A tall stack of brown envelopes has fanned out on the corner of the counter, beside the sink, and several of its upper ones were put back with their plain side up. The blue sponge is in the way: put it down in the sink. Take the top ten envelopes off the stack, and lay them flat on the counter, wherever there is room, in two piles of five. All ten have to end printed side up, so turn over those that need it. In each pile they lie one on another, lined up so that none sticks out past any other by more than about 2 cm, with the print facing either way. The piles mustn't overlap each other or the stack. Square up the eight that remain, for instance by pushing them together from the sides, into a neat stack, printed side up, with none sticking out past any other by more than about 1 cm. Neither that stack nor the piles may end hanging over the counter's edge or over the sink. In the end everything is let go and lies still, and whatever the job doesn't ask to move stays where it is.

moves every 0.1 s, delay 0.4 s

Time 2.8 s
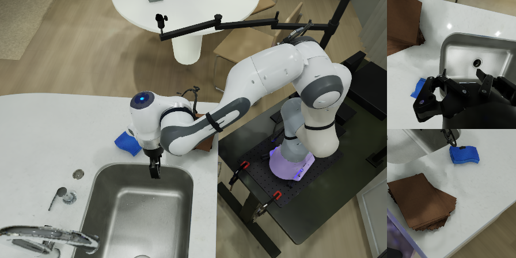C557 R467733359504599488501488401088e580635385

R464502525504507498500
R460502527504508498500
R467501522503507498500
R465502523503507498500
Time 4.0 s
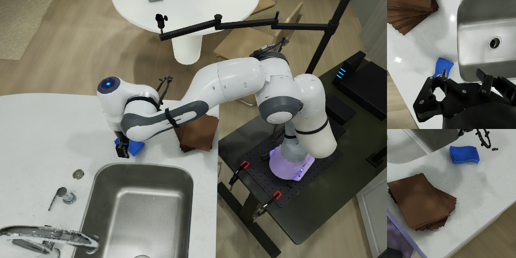C557 R439735381500600496484496401088e558647383

R472502514501506498500
R474501512501506498500
R477500510500505499500
R480500508500504499500
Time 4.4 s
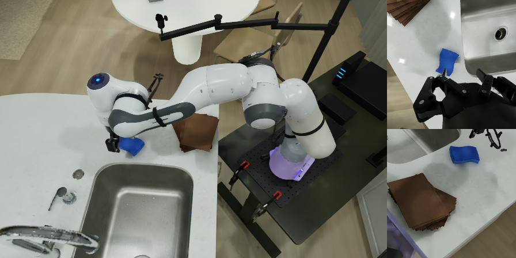C557 R430737388499600498477498403088e550655384

R484500506500504499500
R487500505500503499500
R489500504500503499500
R490499504499503498500
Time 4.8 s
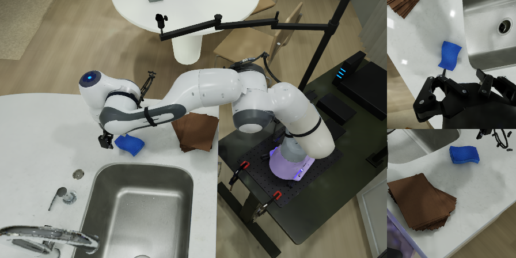C557 R423738392499600500473500404088e544662385

R490499504499503498500
R492499503499503498500
R494500502
R496500499
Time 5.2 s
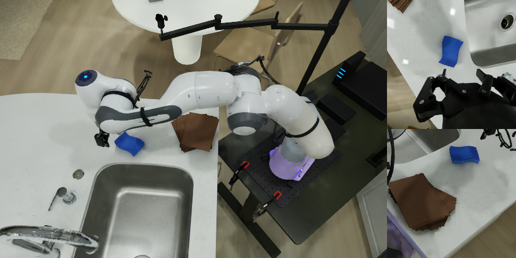C557 R420738394499600501472500404088e540666386

R498499498
R499498498
R499498499
hold
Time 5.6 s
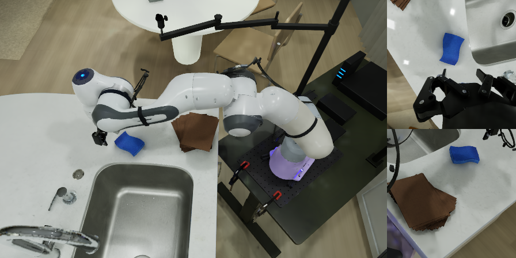C557 R418738396499600501470501404088e538670387

hold
hold
hold
hold
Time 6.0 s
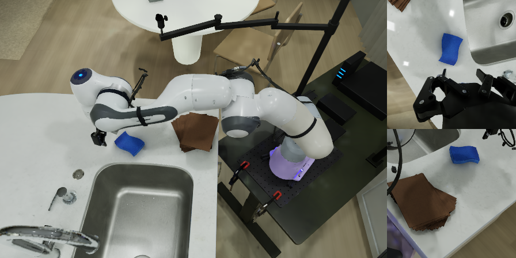C557 R417738395501600500469500405088e537672387

hold
hold
R512510502
R523520505
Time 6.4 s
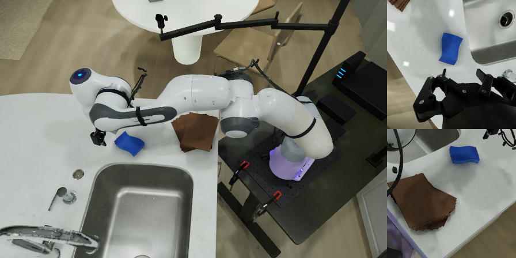C557 R417738395501600500469500405088e537673387

R529526506500501501500
R538529506
R545529505
R546525504
R540526502
R533525499500497500500
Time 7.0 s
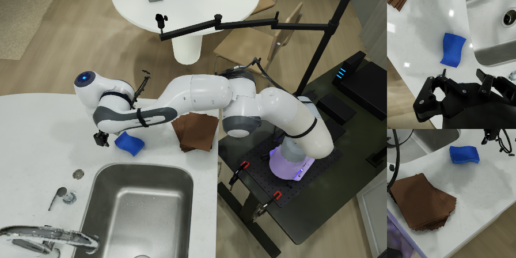C557 R419744398501600500467500406088e538670387

R525523498
R519518497501497501500
R514515496501497502500
R511511496501496502500
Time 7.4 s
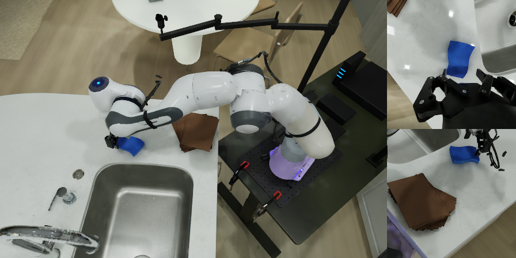C557 R427753400501600499465500406088e543662385

R510509495500496502500
R509508495500496502500
R508506495500496502500
R507506494500496502500
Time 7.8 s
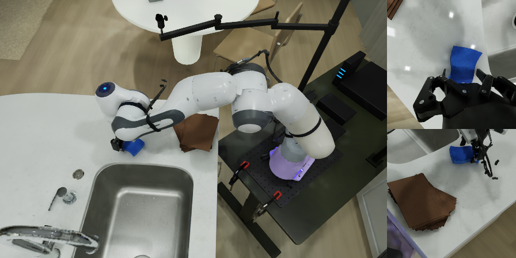C557 R430760401502600500464501407088e544661385

R506507494500496502500
R506508493500496502500
R505506494500496502500
R505505494500496502500
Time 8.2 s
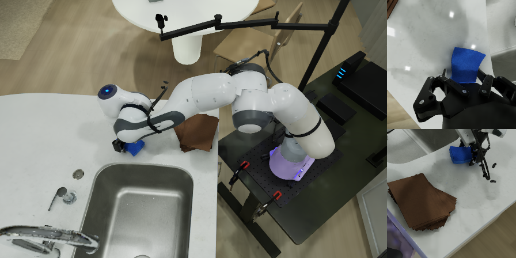C557 R431762401502600500464501407088e544661385

R505504494500496502500
R505504493500496502500
R505504493500496502500
R505504493500496501500
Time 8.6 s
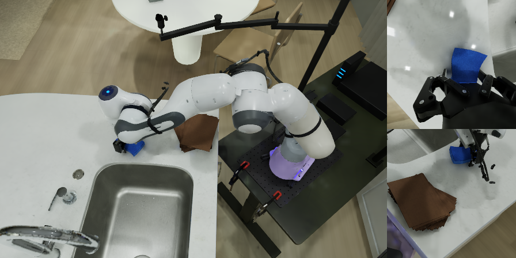C557 R431763401502600500464501407088e544661384

R507504494
R508504495
R508504497
R507504498
R505504499
R503504500
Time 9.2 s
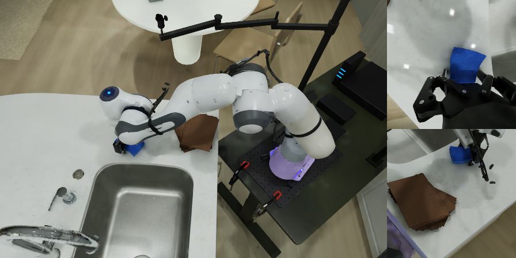C557 R431763400500600500467500406088e545660384

R502504501
R502504501
R502504501
R502504501
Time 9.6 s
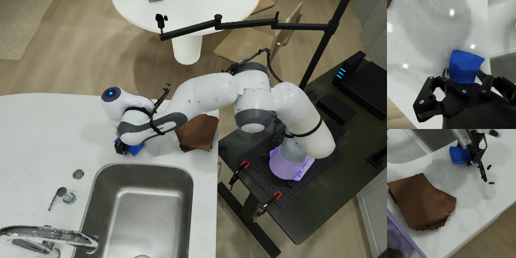C557 R432763399500600500468500405088e546659384

R502504501
R502504501
R502504501
R502504501
R502504501
R502497501
R502490501
R502489501500501499478
R502488501500501499478
R501489502500501499460
R501492501500501499468
R500492502500501499466
R500491502500501499466
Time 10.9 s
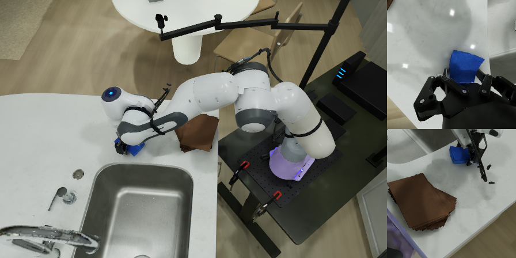C557 R432763399499600500468500405081e546659384

R500471501500501499466
R500452501
R504442484501494499490
R507439469501488500490
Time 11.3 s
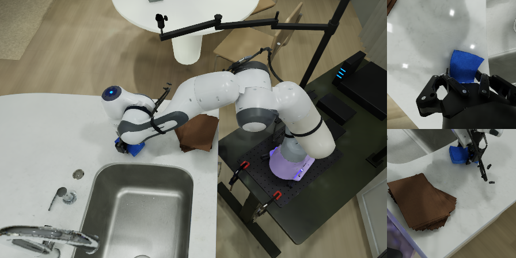C557 R433762399499600500468499405074e547658384

R509453458502483500490
R511469454502481500490
R513483459502481499490
R513490462502482499490
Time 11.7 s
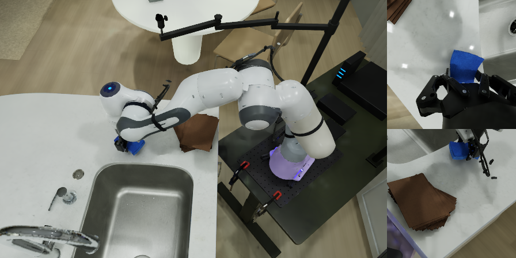C557 R434754396500600499471499404073e549656384

R512491465502482500490
R510489466501482501490
R509487465501482501490
R508486464501481502490
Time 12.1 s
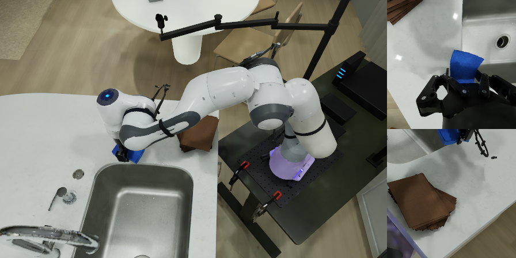C557 R437747380500600499489499401073e554651381

R506486465502482502490
R506490464502482503490
R505494463501481503490
R504496465501482503490
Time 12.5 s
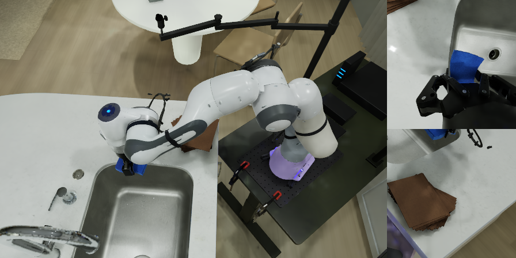C557 R442748367503600499508498400073e556650378

R502506470501483503490
R500514475501484503490
R499522478501485503490
R494517488502490503490
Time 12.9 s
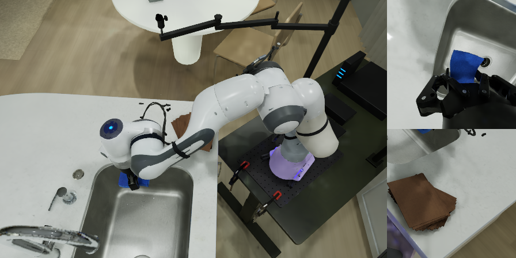C557 R446749353503600499527498404073e558649375

R490523494502492503490
R487529498502494503490
R486536499501494503490
R485529501501496503490
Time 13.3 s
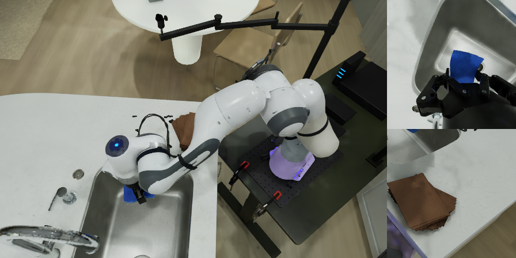C557 R451755342503600499543498410073e559649373

R485532500501496502490
R484533500501496502490
R484537499501496503490
R483529500500497503490
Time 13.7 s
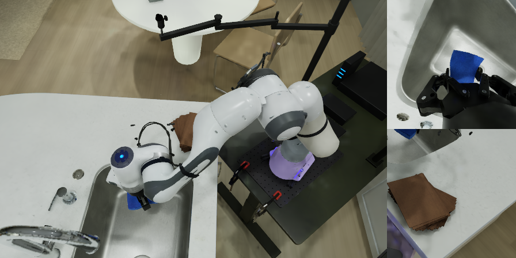C557 R452765340502600499549498413073e557651371

R483532500500497503490
R483534500500496502490
R483538500500496502490
R483530500500497502490
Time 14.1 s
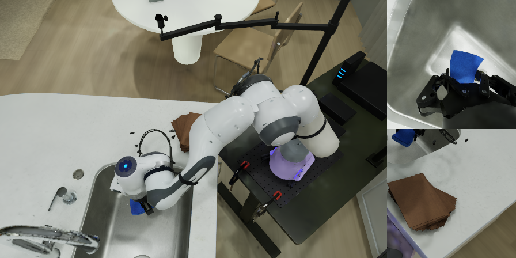C557 R453777339502600500553499415073e553656369

R482533500499497502490
R481535499499497502490
R480539498499496502490
R479531499499497502490
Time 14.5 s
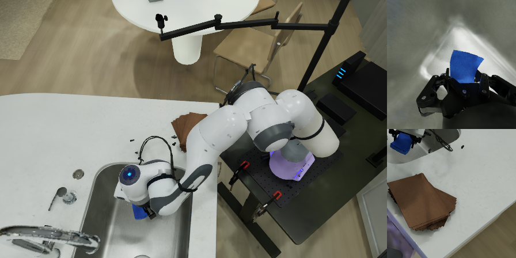C557 R454789338502600501557499418073e549660367

R477531499499498503490
R476528499499499503490
R476526499
R476522499
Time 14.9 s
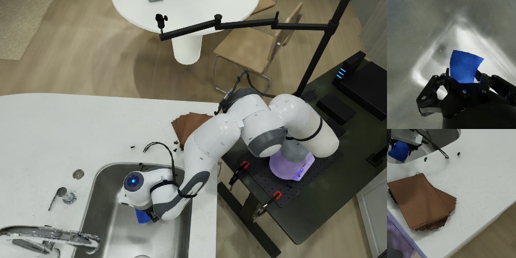C557 R455800337503600501561499421073e546666365

R476519500
R476515500
R476512501
R477509501
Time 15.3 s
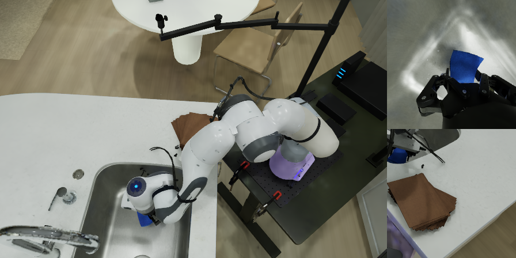C557 R455810336502600501563500422073e543671364

R477508501
R478508501
R478508501
R478506501
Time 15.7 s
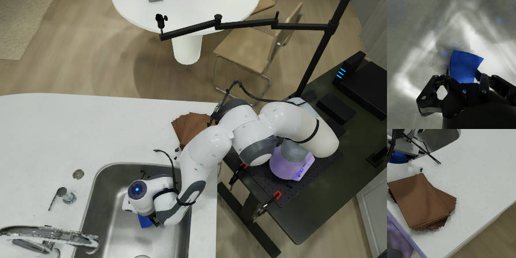C557 R455815336502600501563500422073e541675363

R478504500
R478501500
R478499500
R478498501
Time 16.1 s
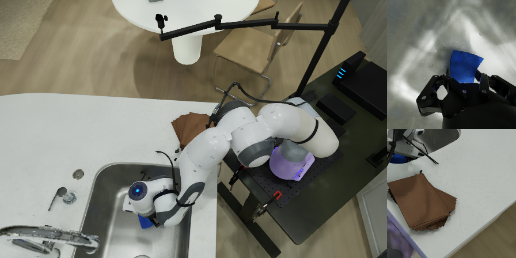C557 R455818336502600501563500422073e540677363

R478498501
R480498501
R485498499
R491498498
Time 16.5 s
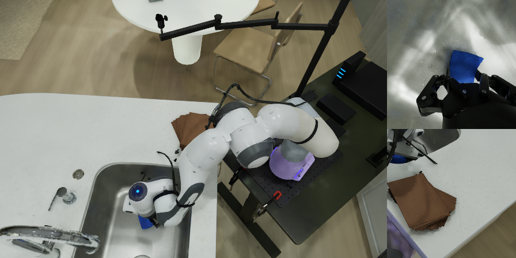C557 R454819336502600501563500422072e539678363

R497498496
R501498497
R503498498
R503498500
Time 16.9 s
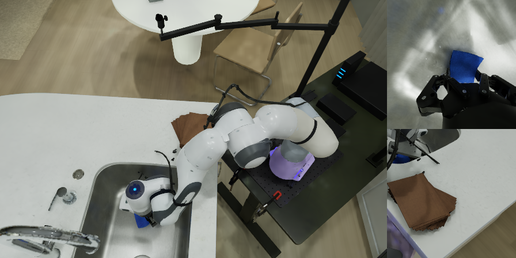C557 R450819337500600501562501422072e538680363

R503498501
R502498501
R502498501
R501498501
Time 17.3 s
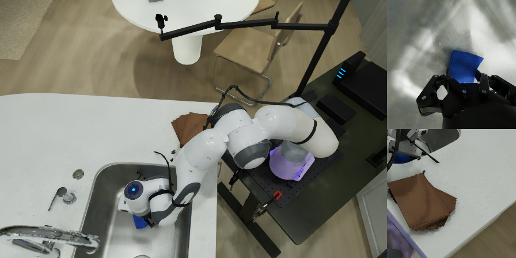C557 R449819336500600500562500421072e538681363

R501498501
R501498501
R501498501
R501498501
R501498501
R501498501
R501498501
R501499501
R501499501
R502500502
R502500501500499500514
R502500501500499500512
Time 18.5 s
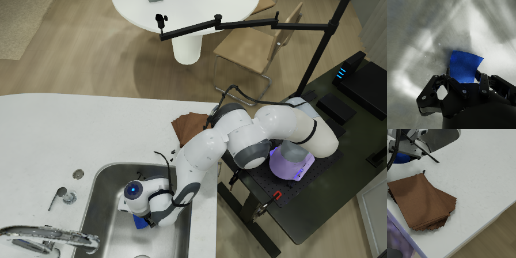C557 R449819336500600500562500422072e538681363

R501500501500499500512
R501500501500500500506
hold
hold
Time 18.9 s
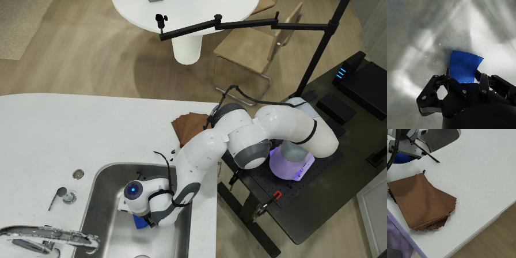C557 R449818336500600500562500422075e538681363

hold
hold
hold
hold
